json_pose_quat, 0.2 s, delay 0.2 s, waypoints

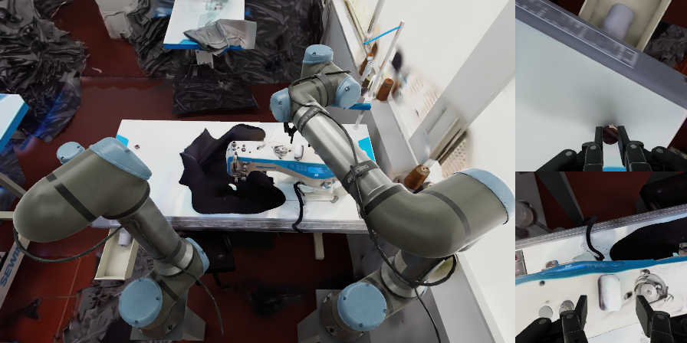R 503 -155 289, -20 4 -98, 20 98 0, 57. L 412 574 23, -1 0 -100, -50 87 0, 20. Camera -128 -1 1083, 54 -1 -84, 1 -100 2
{"right": {"position": [0.503, -0.155, 0.289], "rotation": [0.103, -0.101, -0.989, -0.011], "gripper": 0.057}, "left": {"position": [0.412, 0.574, 0.023], "rotation": [0.003, 0.256, -0.967, 0.000], "gripper": 0.020}}

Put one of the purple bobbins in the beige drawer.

{"right": {"rotation": [0.102, -0.100, -0.990, -0.010], "gripper": 0.056}, "left": {"position": [0.413, 0.575, 0.061], "rotation": [-0.003, 0.252, -0.968, 0.000], "gripper": 0.000}}
